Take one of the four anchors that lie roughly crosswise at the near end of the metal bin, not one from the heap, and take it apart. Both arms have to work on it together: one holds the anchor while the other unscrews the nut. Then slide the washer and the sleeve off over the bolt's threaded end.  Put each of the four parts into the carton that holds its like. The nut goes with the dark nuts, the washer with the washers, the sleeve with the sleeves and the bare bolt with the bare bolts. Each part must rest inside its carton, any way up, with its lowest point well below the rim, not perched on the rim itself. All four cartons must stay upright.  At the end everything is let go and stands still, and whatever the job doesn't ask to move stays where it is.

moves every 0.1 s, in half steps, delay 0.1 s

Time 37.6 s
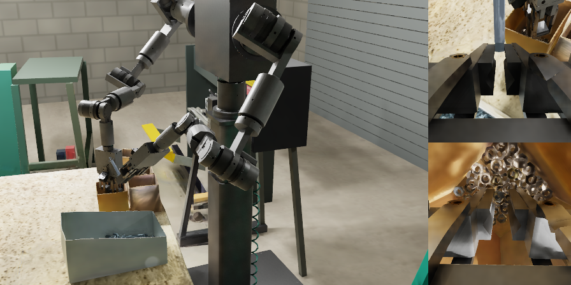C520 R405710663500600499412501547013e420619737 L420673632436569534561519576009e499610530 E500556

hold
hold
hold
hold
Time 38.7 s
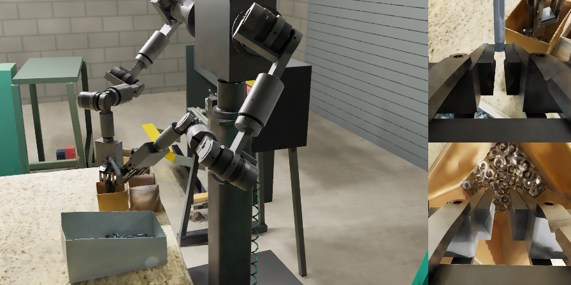C520 R406700664501600500412501547013e418618738 L420673632436569534561519576009e499610530 E500556

R496394488486500488517
R494390483471500475513
R493386475460500465500
R489386474456502460500
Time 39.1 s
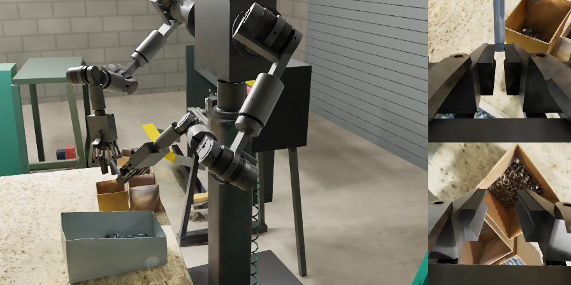C520 R405676660515597483413521545029e411616741 L420673632436569534561519577009e499610530 E500556

R490388472453502457500
R495410470453502457500
R498430467453502457500
R512474464469502470500
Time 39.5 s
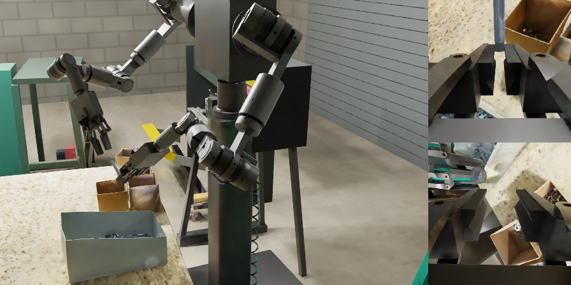C520 R404653653543576452426561530029e407617750 L420673632436569534561519577009e499610530 E500556

R525512465483500484500
R523520475492500493500
R513516484
R507508492
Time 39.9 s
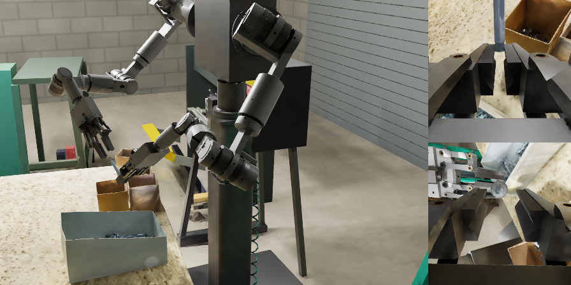C520 R407655647551564443434572523029e410619751 L420673632436569534562519576009e499610530 E500556

hold
hold
hold
R504506495
R509510489
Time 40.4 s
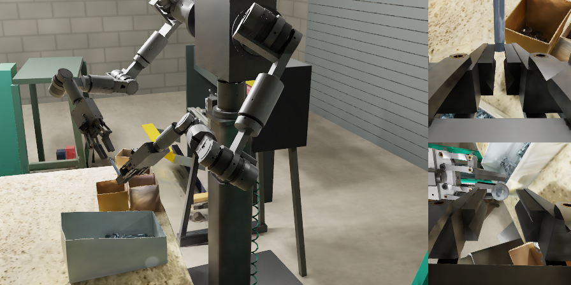C520 R408655647551564443435572523029e411620750 L420673632436569534562519576009e499610530 E500556

R513516484
R515518480
R512516486
R508512490
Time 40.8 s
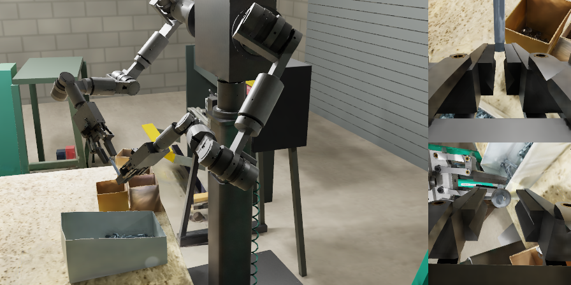C520 R410658643551564443435572523029e412620749 L420673632436569534562519576009e499610530 E500556

R504506495500500500495
R503502499500500500495
R500502500500500500495
R500502500500500500494
